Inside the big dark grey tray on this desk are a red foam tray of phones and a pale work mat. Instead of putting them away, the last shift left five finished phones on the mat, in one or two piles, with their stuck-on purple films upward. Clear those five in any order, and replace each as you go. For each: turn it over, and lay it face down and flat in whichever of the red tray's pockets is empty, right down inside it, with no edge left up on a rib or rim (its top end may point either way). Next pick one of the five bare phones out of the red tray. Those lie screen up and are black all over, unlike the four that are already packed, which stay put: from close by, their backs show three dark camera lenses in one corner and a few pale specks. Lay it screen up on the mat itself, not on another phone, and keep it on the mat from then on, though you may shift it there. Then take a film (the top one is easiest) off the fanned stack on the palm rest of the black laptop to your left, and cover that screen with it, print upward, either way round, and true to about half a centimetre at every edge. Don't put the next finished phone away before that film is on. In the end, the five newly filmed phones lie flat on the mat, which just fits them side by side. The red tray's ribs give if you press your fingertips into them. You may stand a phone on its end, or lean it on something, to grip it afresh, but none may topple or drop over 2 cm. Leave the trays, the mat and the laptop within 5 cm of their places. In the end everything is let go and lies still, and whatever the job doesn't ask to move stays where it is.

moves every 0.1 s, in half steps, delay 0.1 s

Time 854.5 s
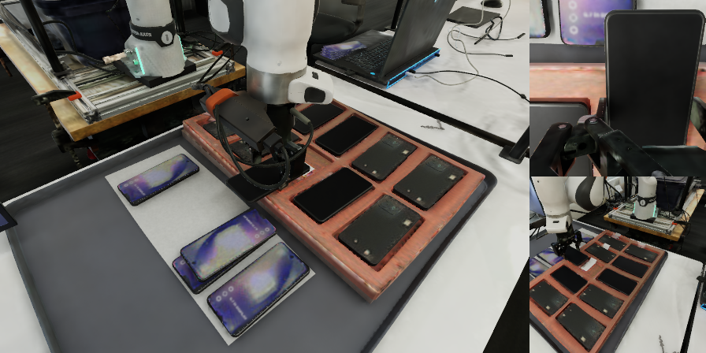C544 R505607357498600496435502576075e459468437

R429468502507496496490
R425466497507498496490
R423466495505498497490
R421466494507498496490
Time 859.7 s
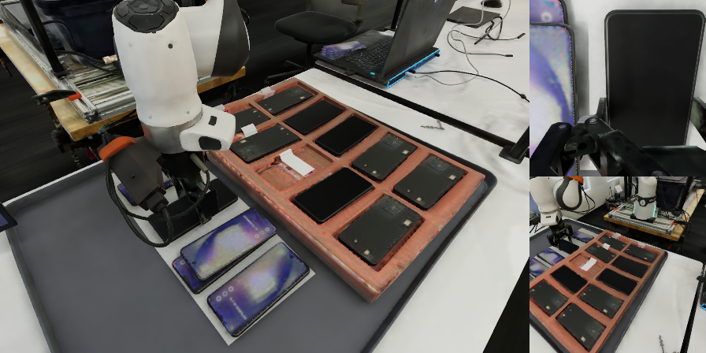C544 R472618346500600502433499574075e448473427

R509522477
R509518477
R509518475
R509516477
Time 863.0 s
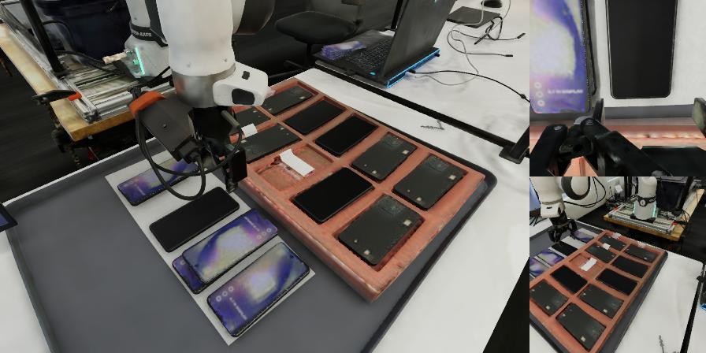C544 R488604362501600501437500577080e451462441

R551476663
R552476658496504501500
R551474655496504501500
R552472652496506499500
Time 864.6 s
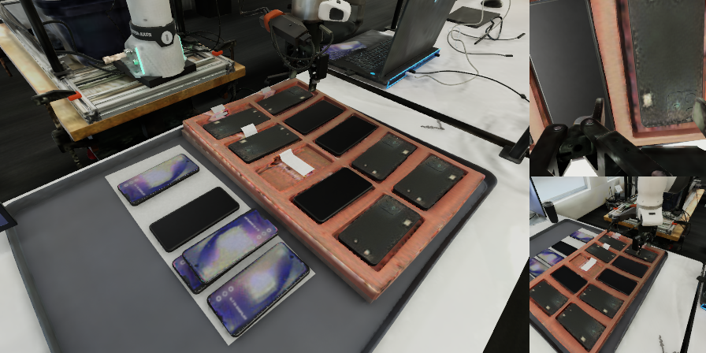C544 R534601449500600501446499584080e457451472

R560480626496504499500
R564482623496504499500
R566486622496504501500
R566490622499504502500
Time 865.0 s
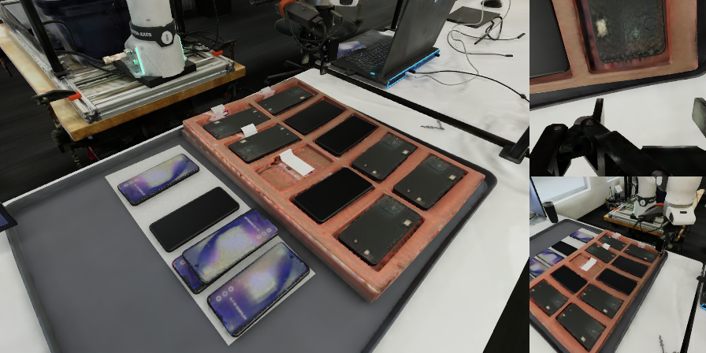C544 R543599467502600500449501586080e460452476

R568492622499506504500
R570494621499506504500
R572494621497504505500
R574496622497504505500
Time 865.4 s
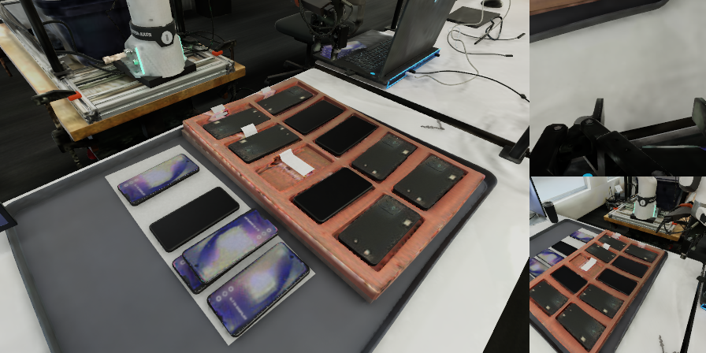C544 R554598488502600501452500587080e466455480

R574496622497504505500
R576496622497504505500
R578496621497504505500
R580496621497504503500
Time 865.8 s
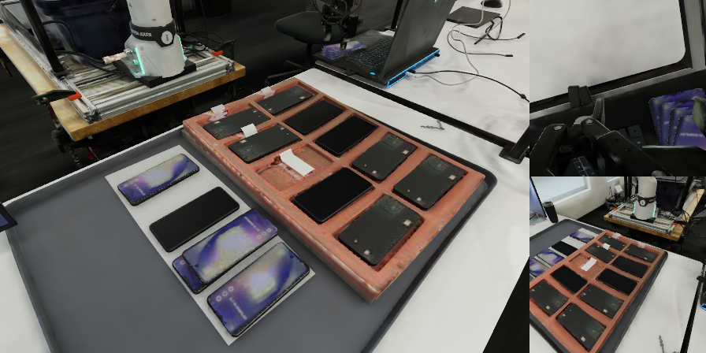C544 R565598509501600501454499589080e474460485

R579496617497504503500
R576496614497504503500
R568496597497504503500
R560496582497504503500
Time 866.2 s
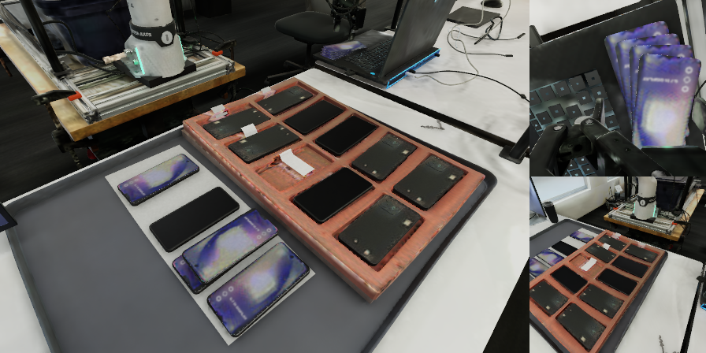C544 R575597528501600502457499590080e481466491

R548496555
R537494534
R523494511
R512492499495498503500
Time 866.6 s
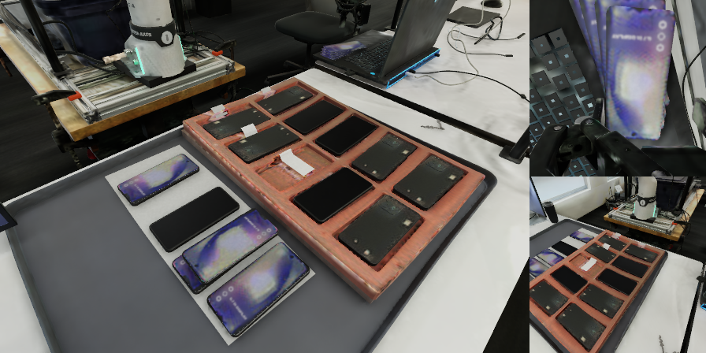C544 R582598537501600502458498591080e486472495

R506492490495498503500
R502490489495498503500
R500490490
R498488490
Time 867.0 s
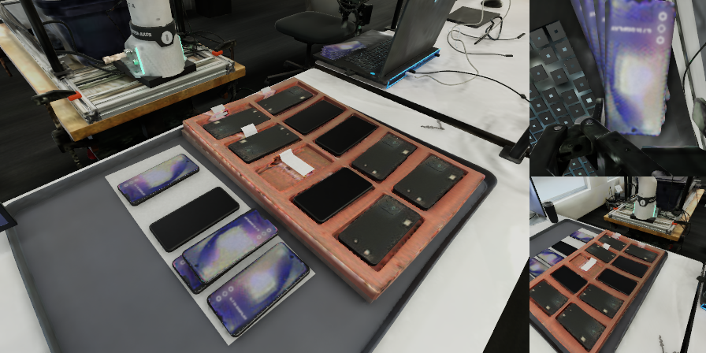C544 R582598537500600501458499591080e487473495

R498490492
R499492496
R498494499
R496496499
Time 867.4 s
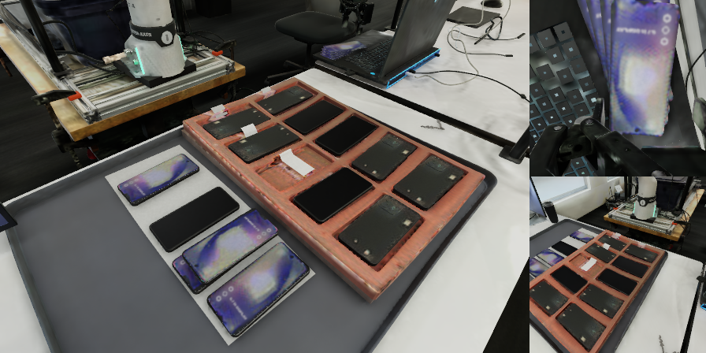C544 R582597536499600500457500590080e487473495

R496498501
R496498499
R498498499
R498498499
R498498499
R498498499
R498498499
R498498499
R498498499
R498498499
R496500499
hold
R496500499
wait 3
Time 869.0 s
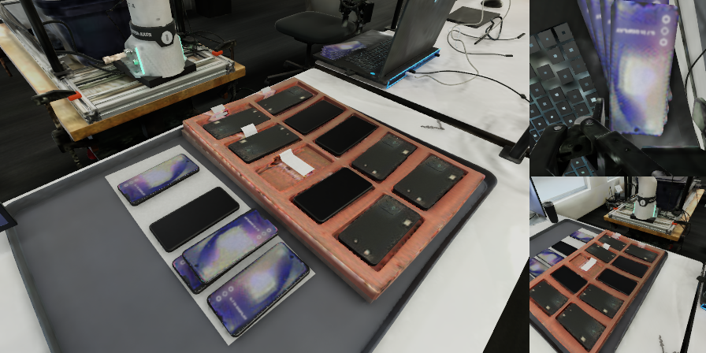C544 R582597536499600500457500590080e487472495

R504520501500502498500
R509538504500504498500
R512538506
R516548507
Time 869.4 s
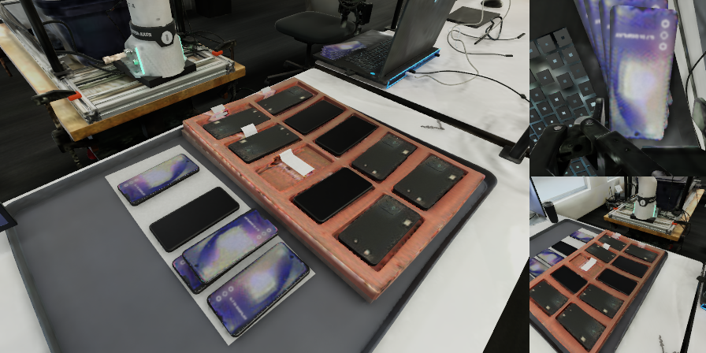C544 R581599536498600499459500591080e487473495

R521550510
R523550509
R525548509503502495500
R527540508
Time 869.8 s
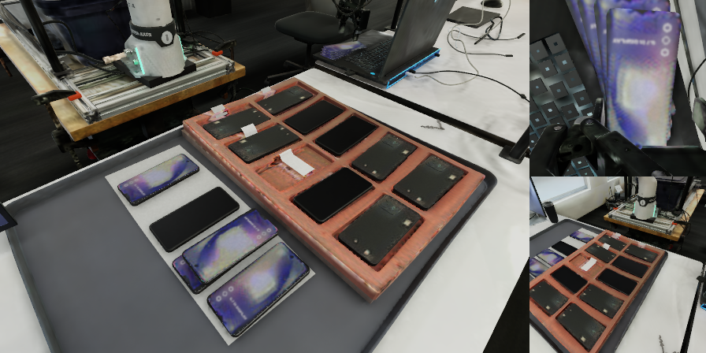C544 R580604536498600499459500591080e489475495

R526536506
R526532506
R529530508
R529532508
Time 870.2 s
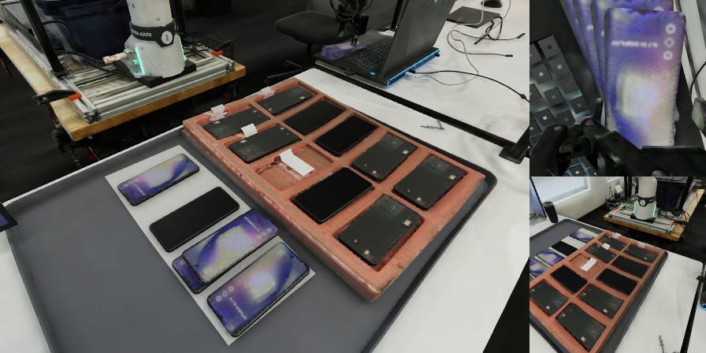C544 R580607536497600500460499591080e490476495

R529532508
R529528508
R529524508
R529520508
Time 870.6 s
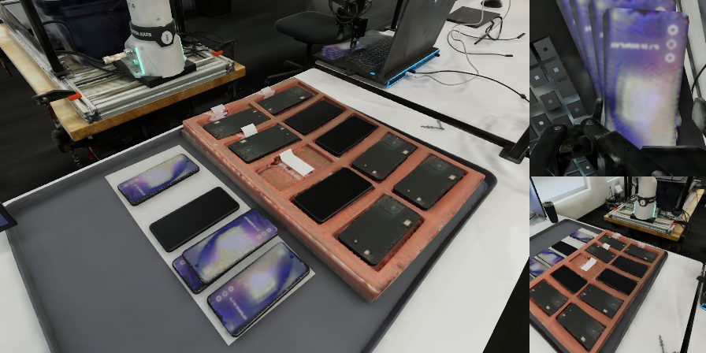C544 R580609536497600500460499592080e491477496

R530516507
R526514506
R518512506
R509506504
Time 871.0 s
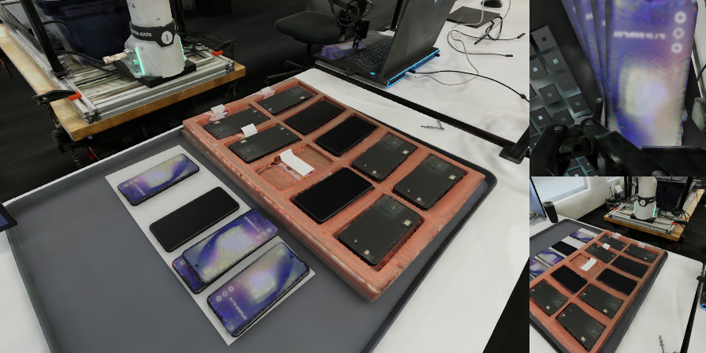C544 R583610537500600500460500592080e492479496

R504502501
hold
R500496498
R497496497
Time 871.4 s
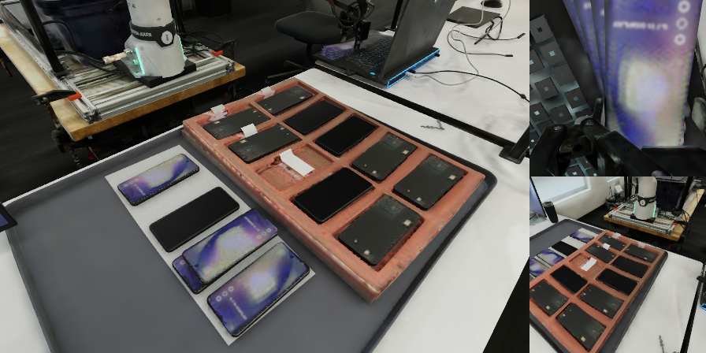C544 R584611537500600500460500592080e492480497

R495498497
R495498497
R496498499
R496498499
R496498499
R496498499
R496498499498500500478
R496498499498500500478
R496498499500500500482
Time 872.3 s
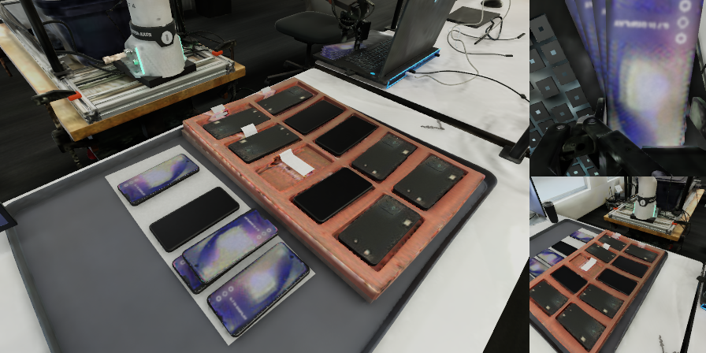C544 R584611537500600500460500592071e492480497

R492500502500500502488
R492500500500500502488
R494500499500500502488
R494500499
R494500501
R494500501
R494500501
R494500501
R494500501
R494498501
R494500501
R496500501
hold
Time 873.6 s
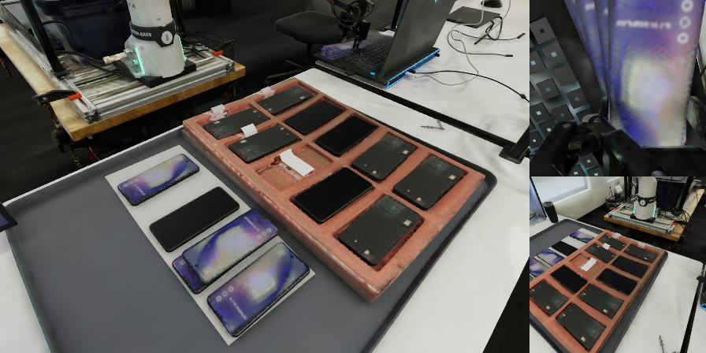C544 R584611537500600500459500591071e492480497

hold
hold
R500500500500500500514
R500500500500500500506
R500500500500500500506
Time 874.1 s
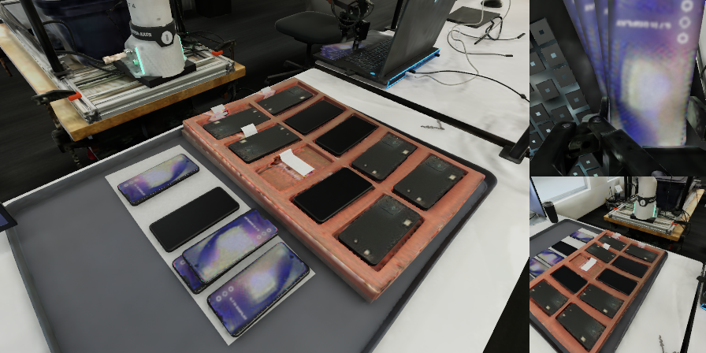C544 R583611537499600499460500591078e492480497

R504496501
R506494501
R508494500
R506496501
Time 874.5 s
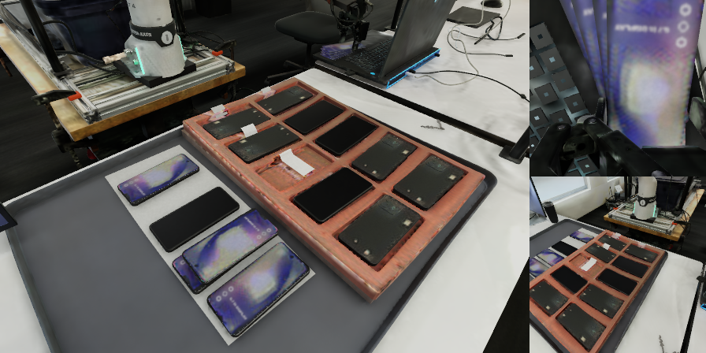C544 R583611537499600500460500591076e492480497

R506498501
R504500501
R504502499
R504502499
R504500499
R504498499
R504498499
R504498499
R504498499
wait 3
R502500500500500500482
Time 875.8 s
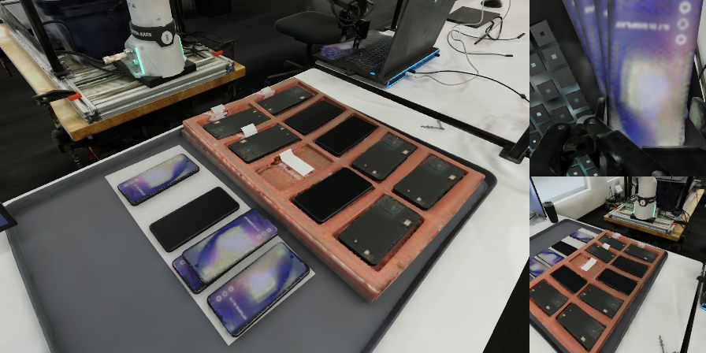C544 R583610537500600500460500591076e492479497

R502502500500500500482
R502502500500500500485
R502502500500500500490
R502502500500500500490
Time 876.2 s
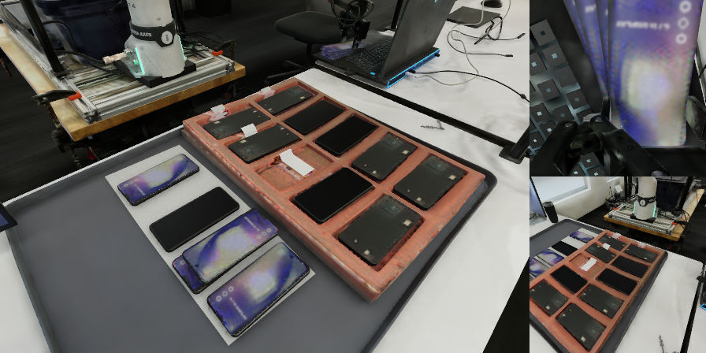C544 R583610537500600500460500592069e492479497

R502502500500500500490
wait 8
R500490502
R500476502
R494446493
R486416483
R458414444500496502490
R431424405500494502490
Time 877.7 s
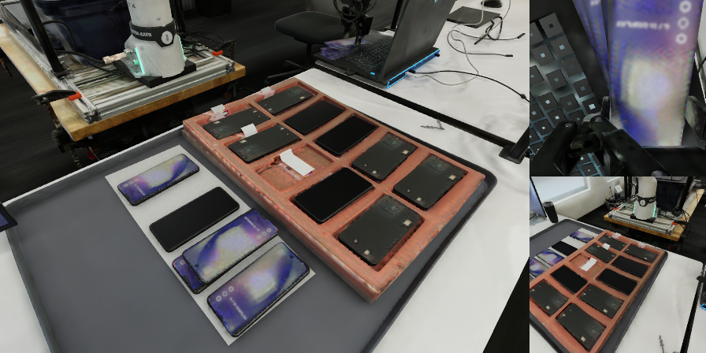C544 R585603536501600500460500592069e489476495

R404454372499492502490
R386476356499490502490
R382488357500490502490
R381492361502490500490
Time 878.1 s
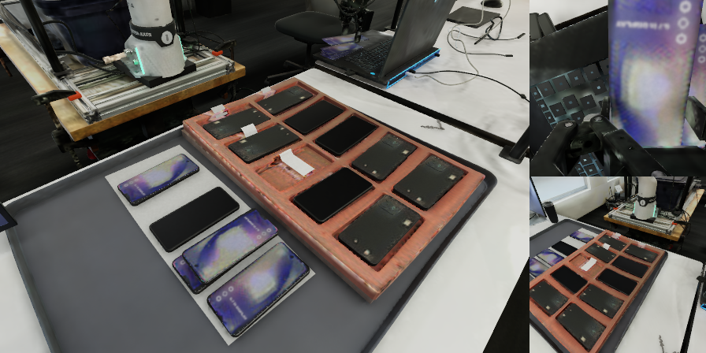C544 R576598516499600499458500591069e482467489

R382492365501490498490
R385490367501490498490
R385488369501490496490
R389488368501488496490
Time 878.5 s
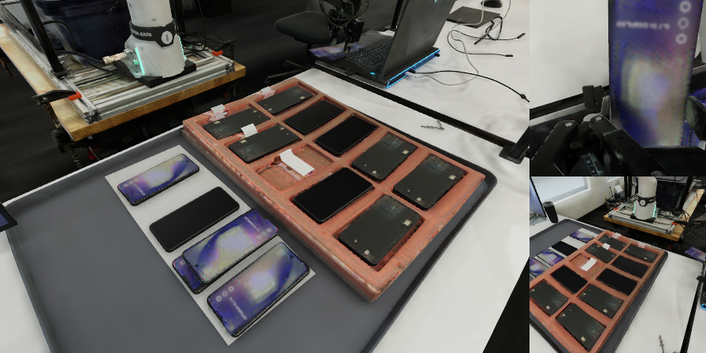C544 R563599495498600500455499589069e473459482

R391488367501488496490
R391488367499490496490
R393488369499490496490
R396488370499490494490
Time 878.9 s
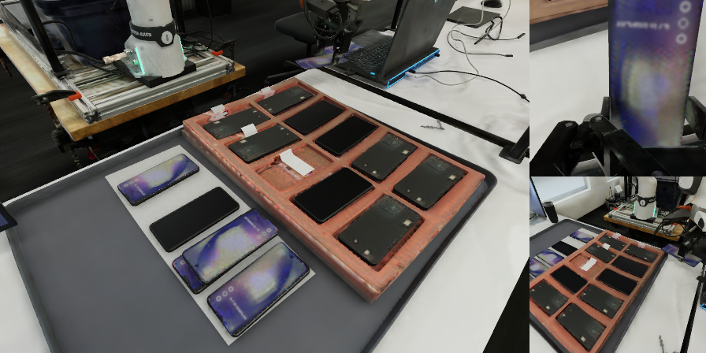C544 R549600474498600500452499587069e465455477

R396490372499490494490
R398490372499490494490
R398490372499490496490
R400490373499488496490
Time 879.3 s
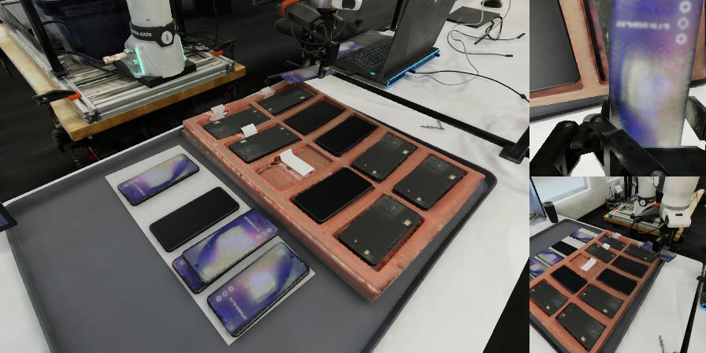C544 R535600450498600501448498586069e458452472

R402490373499488496490
R405492374499490494490
R405492376499490494490
R405494376497490497490
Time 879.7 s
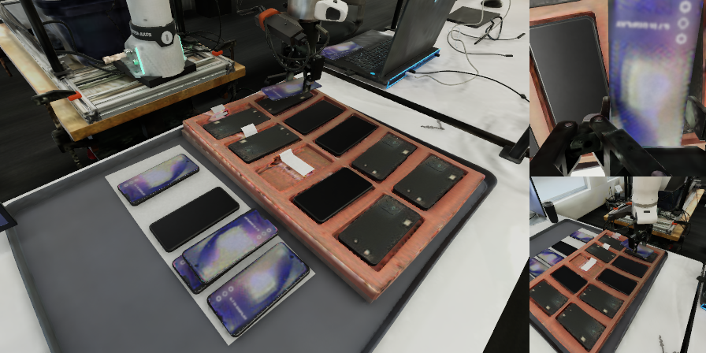C544 R524600432498600501446498584069e454451469

R408494378497488497490
R410494377497488497490
R412496377499490496490
R415496374499490496490
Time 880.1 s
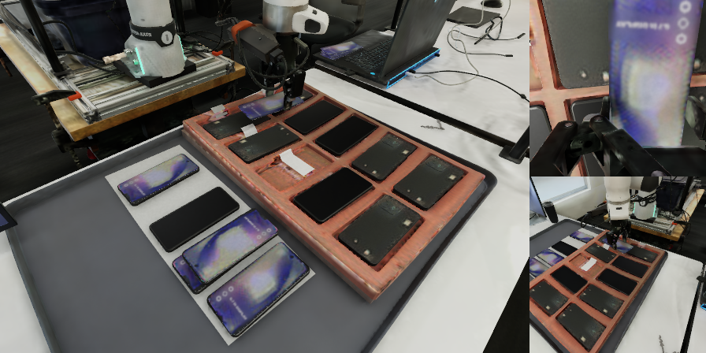C544 R510600412498600501442498582069e450451464

R420498371499490496490
R422502368500490498490
R424506368500490498490
R424510368500488500490
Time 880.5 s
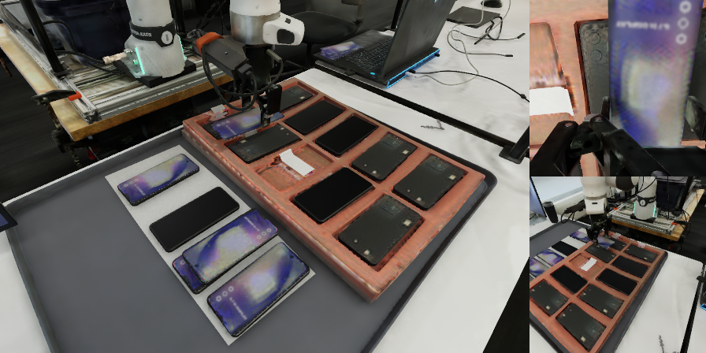C544 R497599391500600499440501580069e448452458

R424510370502488501490
R424510368502490501490
R426510369504490501490
R427510371504490501490
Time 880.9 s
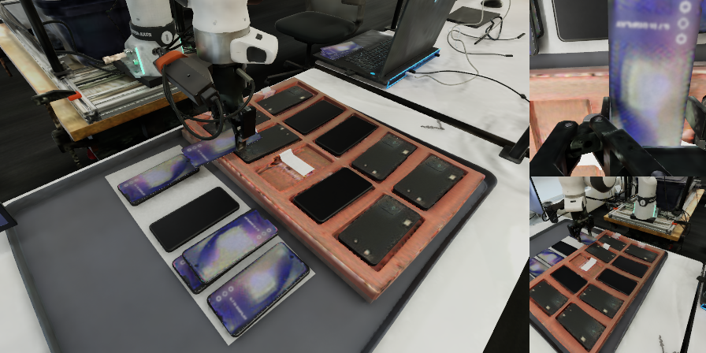C544 R483600369500600498436501577069e448456449

R436510386504490501490
R445512398504492501490
R455514412504494499490
R460514419
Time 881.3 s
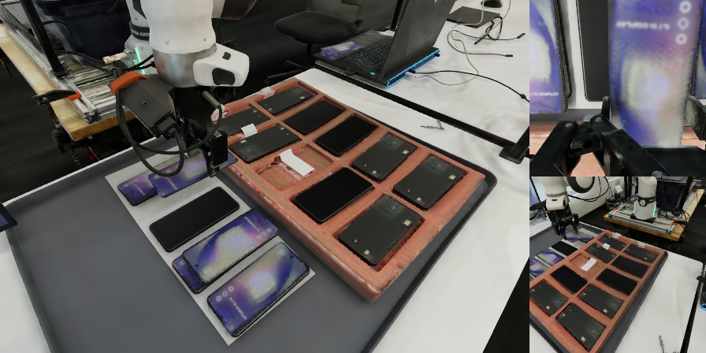C544 R475600355500600499435501576069e447460442

R468532436
R476550448
R489568472
R499580488
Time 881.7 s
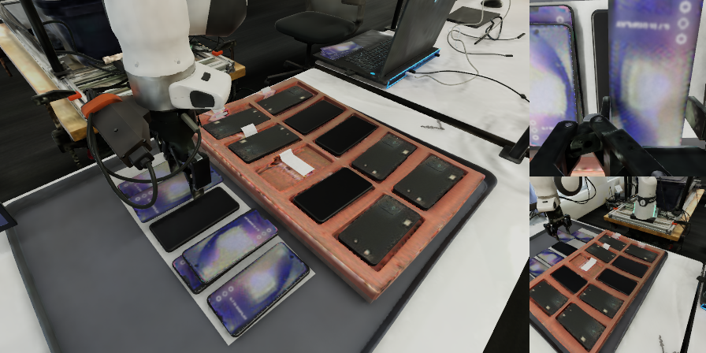C544 R470606346499600500434500575069e448466435

R507570496
R509558496
R509536494
R506518492
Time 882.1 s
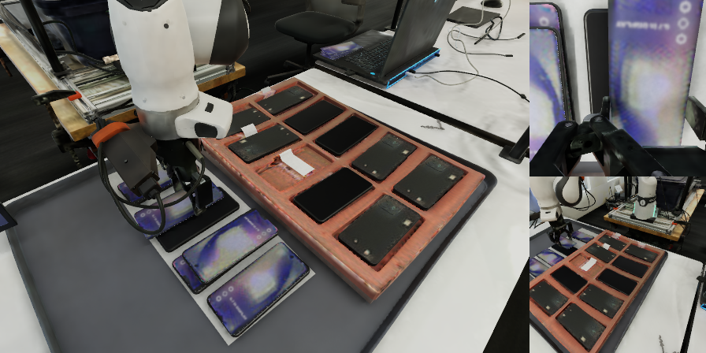C544 R470614347499600501434498575069e450470431

R504506491
R503502493
R503502495
hold
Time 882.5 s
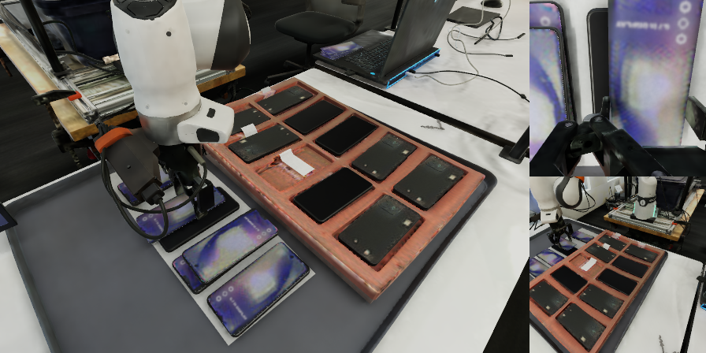C544 R471615346499600501434499575069e450471430

hold
hold
hold
hold
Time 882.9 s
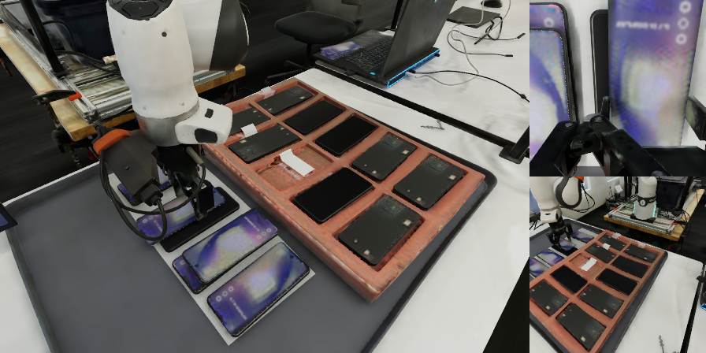C544 R471615346500600500433500575069e449471429

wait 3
R509502502
R517506502
R517506502
R518508500
R520508497
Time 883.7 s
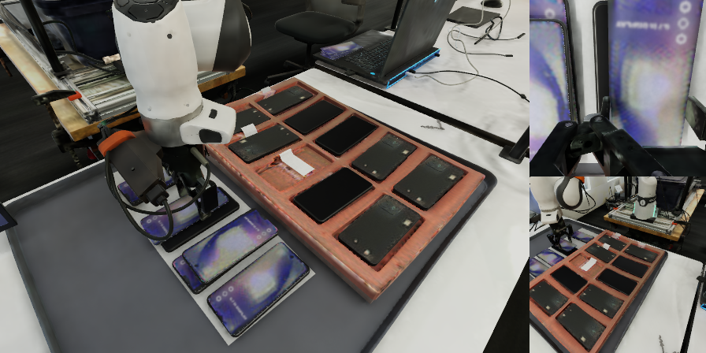C544 R473616346501600501433500574069e450471429

R522508497
R521508495
R519508493
R517510494
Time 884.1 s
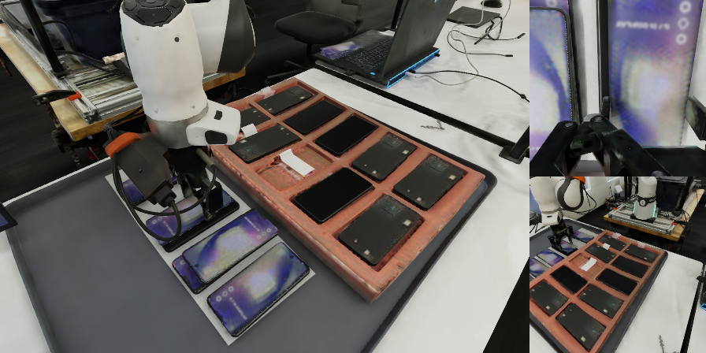C544 R475617347501600501432500573069e450472429

R513510493
R511512493
R509508494
R509506494
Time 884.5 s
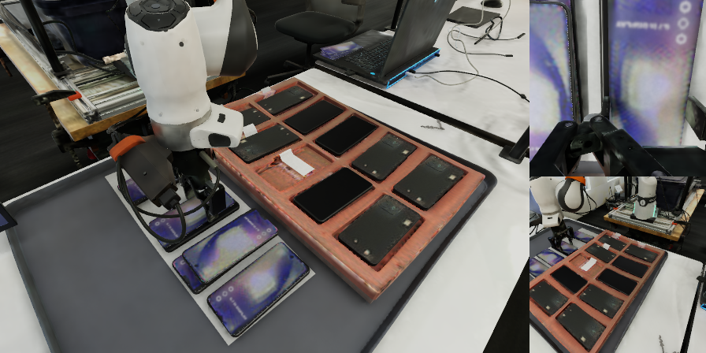C544 R475618347501600501432500573069e451472428

R509504494
R509504494
R509504494
R509504494
R509504494
R507502496
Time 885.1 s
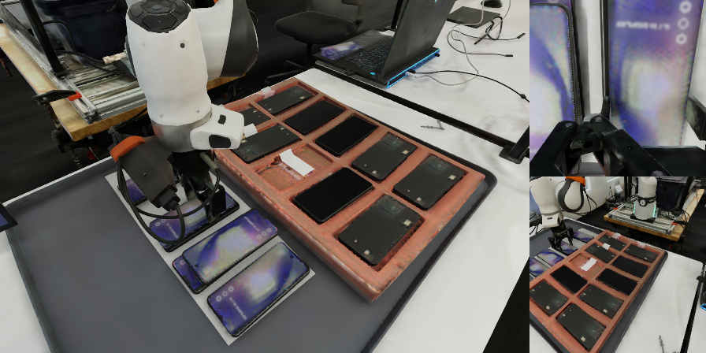C544 R476618346501600500434500575069e451473428

R505502497
hold
hold
hold
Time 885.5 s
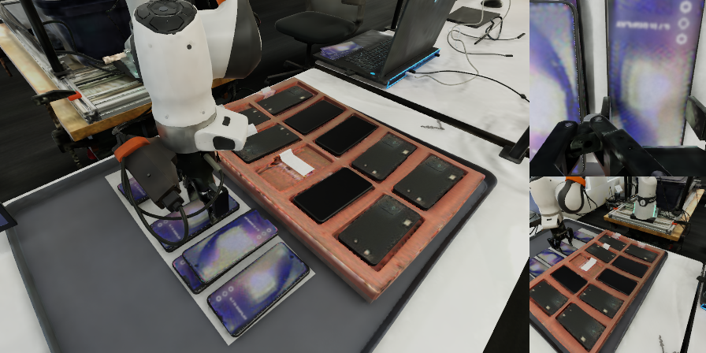C544 R477619346501600500433500575069e452473428

hold
R498500500500498502514
R498500500500498502509
R498500500500498502509
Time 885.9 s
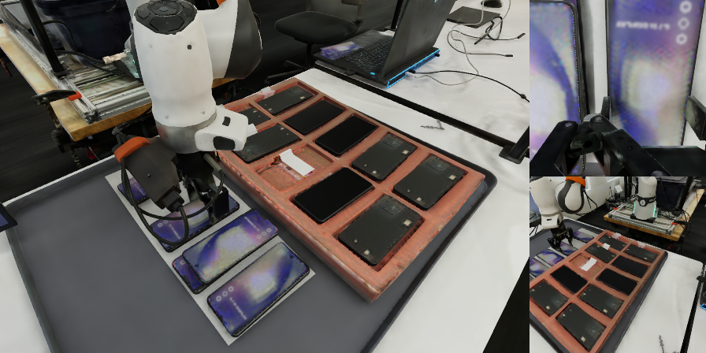C544 R477619346501600500433500574078e452474428

R494498501
R490496502
R490494502
R492494502
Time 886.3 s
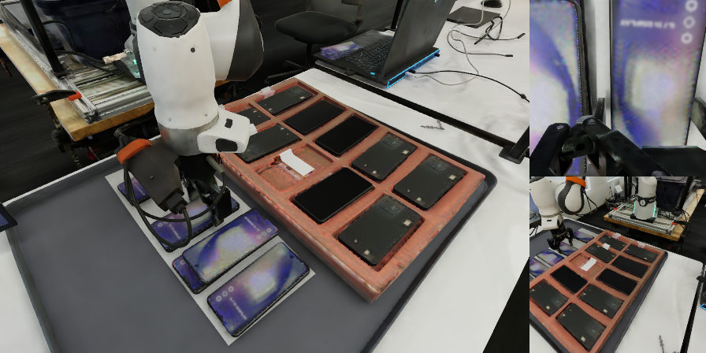C544 R477619346500600500433500574078e453474428

R495494503
R497494505
R499494504
R499480504
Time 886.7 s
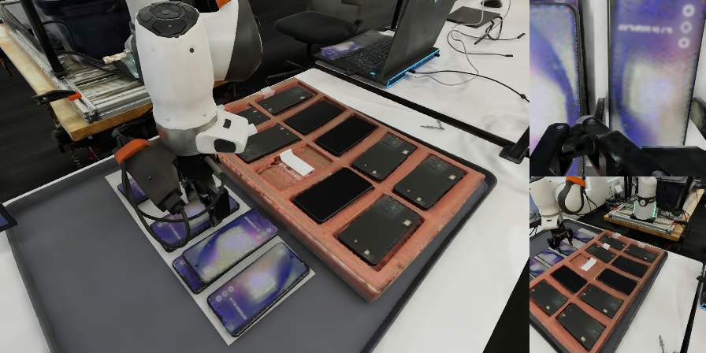C544 R476619346500600500433500574078e453474428

R499464504
R486446520494500508510
R469434536485500514510
R453446562477500524507
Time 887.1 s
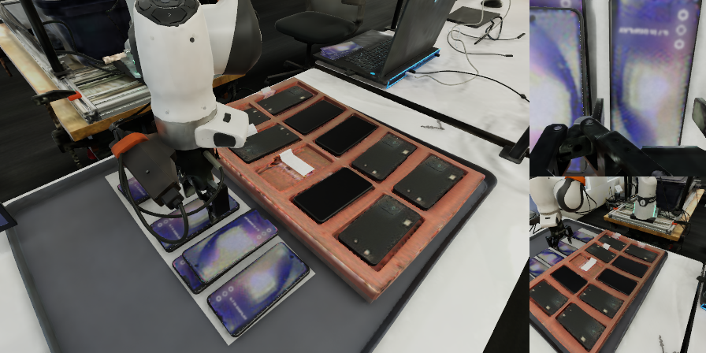C544 R474614345496600498433499574088e453471431

R446462585471498527500
R459480579474498520500
R458490584474498520500
R451492581470498521500
